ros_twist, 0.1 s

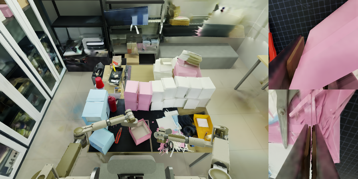R 439 -287 54, 22 -24 -94, -15 95 -28, 1. L 503 36 82, 0 -1 -100, -14 -99 0, 16. Camera -59 -9 1301, 65 0 -76, 0 -100 0

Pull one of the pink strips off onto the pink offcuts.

right_twist: {linear: {x: -0.002, y: -0.008, z: 0.000}, angular: {x: 0.00, y: 0.00, z: 0.00}}
right_gripper: {position: 0.000}
left_twist: {linear: {x: 0.000, y: 0.000, z: 0.000}, angular: {x: 0.00, y: 0.00, z: 0.00}}
left_gripper: {position: 0.013}
